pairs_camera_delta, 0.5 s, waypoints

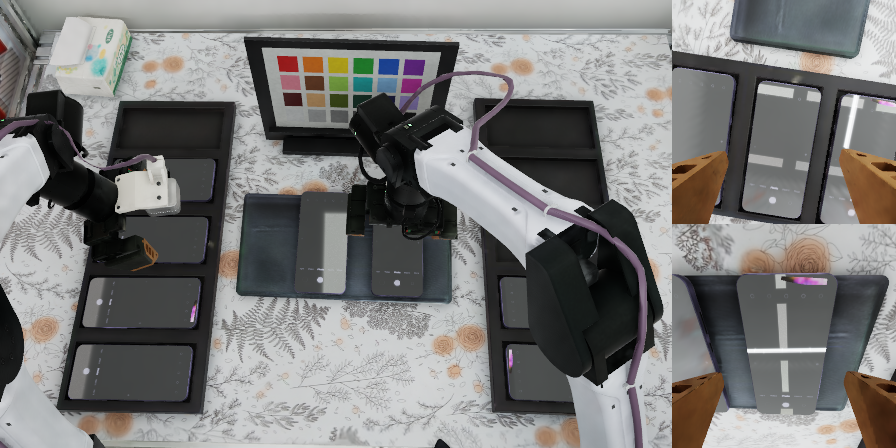R 90 10 887, -1 40 92, 100 5 -1, 96. L -266 1 869, 40 33 85, 14 90 -42, 88. Camera 863, -2 -42 -91

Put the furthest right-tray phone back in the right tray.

R: position x=+0 y=+7 z=+8 rotation rx=-0.4 ry=+0.5 rz=-0.5 grip=+1 | L: position x=-13 y=-3 z=-26 rotation rx=-0.1 ry=+2.1 rz=-0.1
